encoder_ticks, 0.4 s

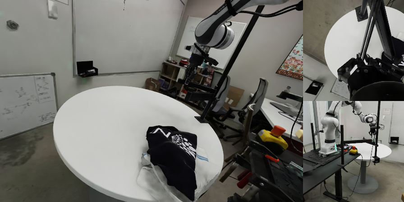R joints -12 32 -17 -106 12 141 -72, 589 -303 122, 6 -4 -100, -62 78 -7, 21. Camera 378 452 274, 43 -80 -41, -79 -56 26
1916,2411,1857,843,2180,3647,1230,21

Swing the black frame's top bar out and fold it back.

1930,2274,1888,641,2123,3678,1069,0
